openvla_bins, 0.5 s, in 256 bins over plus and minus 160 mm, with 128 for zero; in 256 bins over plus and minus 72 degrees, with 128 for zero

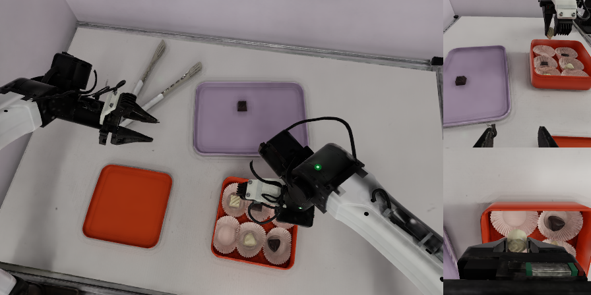R 141 123 649, 1 36 93, -18 92 -36, 23. L -155 -38 650, 92 26 30, -14 92 -36, 35. Camera 758, -1 -37 -93

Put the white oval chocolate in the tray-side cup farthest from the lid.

128 128 130 128 128 128 33 128 128 128 128 128 128 98
